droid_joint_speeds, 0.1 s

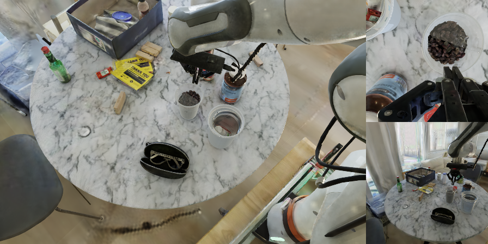R joints 14 7 -25 -128 13 131 40, 513 -71 165, -5 13 -99, 87 50 3, 8. Camera 163 288 844, 34 -29 -89, -65 -76 0

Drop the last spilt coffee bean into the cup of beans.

[0.02, 0.02, 0.01, -0.04, 0.04, 0.07, 0.01, 1.00]
